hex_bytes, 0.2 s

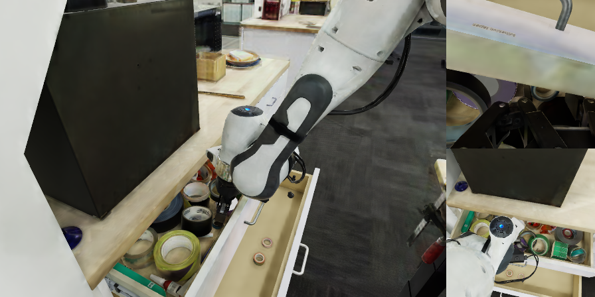R -6 587 500, -17 98 -2, -19 -5 -98, 43. Camera 467, 0 57 82, 100 0 0

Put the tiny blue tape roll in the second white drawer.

8057F687D7FF7987FB823
